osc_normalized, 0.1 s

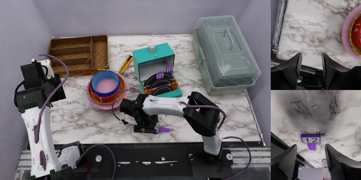R 143 -52 28, -3 -15 -99, 99 -14 -1, 55. L 218 369 253, 62 18 -77, 27 -96 0, 39. Camera -156 38 956, 48 0 -88, -1 -100 -1

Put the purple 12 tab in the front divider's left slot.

[-0.001, -0.008, -0.016, -0.009, 0.006, -0.007, -0.35, 0.000, 0.000, 0.000, 0.000, 0.000, 0.000, 0.04]
